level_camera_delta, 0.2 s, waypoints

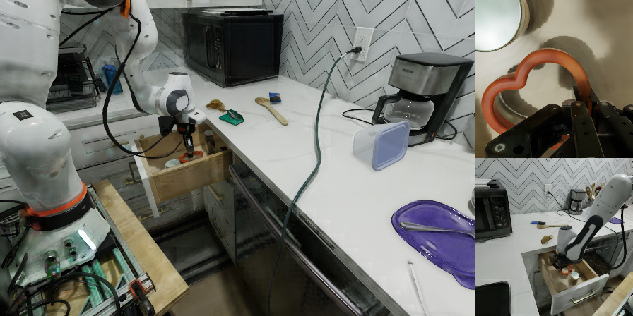R -214 567 868, 0 100 0, -31 0 95, 7. Camera 404, -1 56 83, 100 1 0

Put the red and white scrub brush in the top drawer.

R500500500500500500525
